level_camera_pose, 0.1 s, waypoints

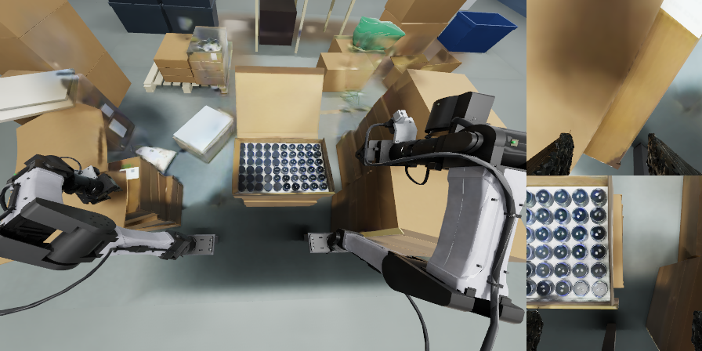R 348 418 221, -3 90 43, 100 4 1, 94. L -613 611 143, -17 99 4, 70 9 70, 48. Camera 752, 1 94 34, 100 -1 0
R587605305497590543600504501094 L347653286483599504570509570048

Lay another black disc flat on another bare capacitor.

R587604305496590543600504501094 L334653283480598503561510578054
